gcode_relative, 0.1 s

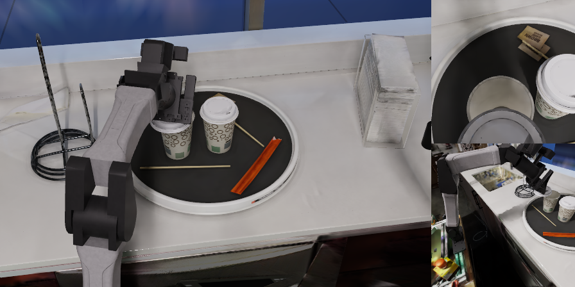R 506 -99 189, 74 -12 -67, -18 -98 -1, 70. Camera -435 -180 965, 74 -2 -67, -2 -100 0

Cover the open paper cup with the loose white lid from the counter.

G91 G1 X-0.1 Y-0.3 Z-0.8 A-0.1 B0.0 C-0.1 S64.2
